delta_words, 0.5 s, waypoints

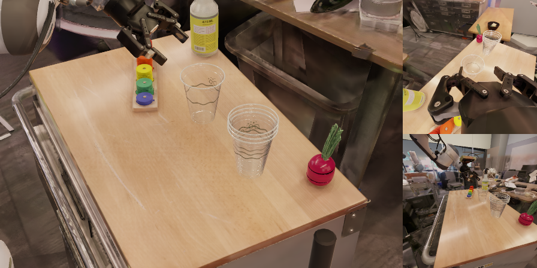R -52 662 1062, 75 56 -35, -45 4 -89, 87. Camera 819, 0 64 77, 100 0 0

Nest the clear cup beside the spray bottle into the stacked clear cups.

R left 6 down 19 away 19 tipnear 2 cw 1 tipleft 2
